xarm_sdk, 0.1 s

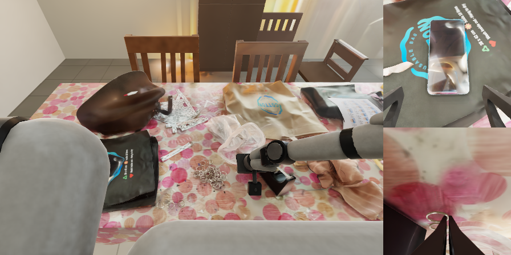R 479 -149 13, 40 -1 -91, 0 100 -1, 2. L 355 426 112, 68 -22 -69, -30 -95 1, 88. Base. Camera 64 61 658, 70 0 -71, 1 -100 0
right.set_servo_cartesian([479.1, -149.4, 13.1, -179.3, 23.9, -179.8])
right.set_gripper_position(19)
left.set_servo_cartesian([354.9, 426.1, 111.8, 179.4, -46.0, -17.1])
left.set_gripper_position(834)
base.move(0.0, 0.0, 0.0)

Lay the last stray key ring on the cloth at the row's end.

right.set_servo_cartesian([477.6, -149.4, 13.3, -179.7, 23.9, -179.8])
right.set_gripper_position(0)
left.set_servo_cartesian([355.0, 426.2, 111.5, 179.5, -46.0, -17.2])
left.set_gripper_position(850)
